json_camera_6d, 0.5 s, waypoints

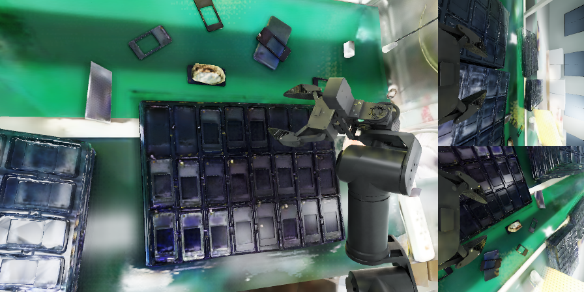R 133 -83 830, -72 -18 67, 42 -88 22, 92. L -579 94 451, -22 -71 67, 94 3 34, 92. Camera 845, 33 -16 -93
{"right": {"position": [0.133, -0.083, 0.830], "rotation": [-0.548, -0.445, -0.708, 0.424, -0.878, 0.223], "gripper": 0.092}, "left": {"position": [-0.579, 0.094, 0.451], "rotation": [0.259, -0.702, -0.663, 0.941, 0.030, 0.336], "gripper": 0.092}}

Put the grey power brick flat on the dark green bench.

{"right": {"position": [-0.093, -0.139, 0.796], "rotation": [-0.663, 0.201, -0.721, -0.071, -0.976, -0.207], "gripper": 0.092}, "left": {"position": [-0.579, 0.094, 0.451], "rotation": [0.259, -0.702, -0.663, 0.941, 0.030, 0.336], "gripper": 0.092}}
